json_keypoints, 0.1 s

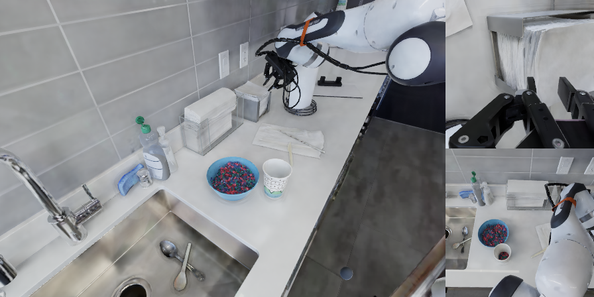R 865 -165 168, 51 15 -85, 81 23 53, 32. Camera 156 507 584, 67 -39 -63, -53 -85 -4
{"arm": {"points": [803.7, -183.1, 269.8, 844.0, -171.3, 154.4, 886.4, -159.5, 182.1]}}

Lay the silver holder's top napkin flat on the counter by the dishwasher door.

{"arm": {"points": [816.7, -183.0, 252.3, 857.6, -171.6, 137.1, 900.0, -159.6, 165.2]}}
